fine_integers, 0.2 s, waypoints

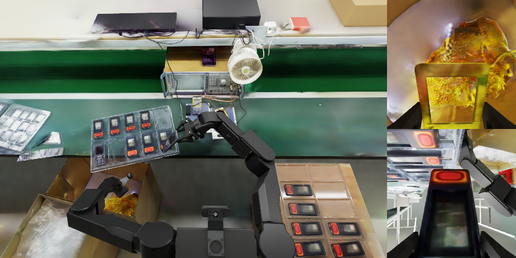R 488 164 898, -23 85 -47, -96 -26 0, 53. L 367 532 480, 17 5 -99, -68 -72 -15, 53. Camera -123 48 1860, 56 3 -83, 2 -100 -3
48785,16381,89804,-18030,13725,10731,5331,36716,53171,48011,-28133,11232,-2090,5275

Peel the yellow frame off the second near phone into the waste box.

48805,16387,89777,-18039,13718,10711,4249,36878,53280,44860,-28095,11275,-1650,5050
